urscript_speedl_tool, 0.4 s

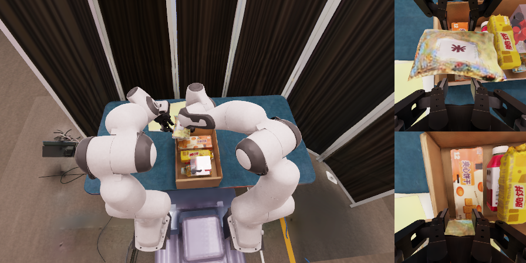R -7 1003 671, -5 100 0, 1 0 -100, 38. L -129 997 668, 48 88 0, 1 0 -100, 38. Camera 1198, 2 84 54, 100 -2 0

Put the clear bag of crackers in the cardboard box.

speedl(in_tool([0.183, 0.038, 0.106, -0.01, 0.02, -0.15]), a=5) # right
rq_move(141) # right
speedl(in_tool([0.096, 0.054, 0.188, 0.07, 0.01, -0.13]), a=5) # left
rq_move(140) # left
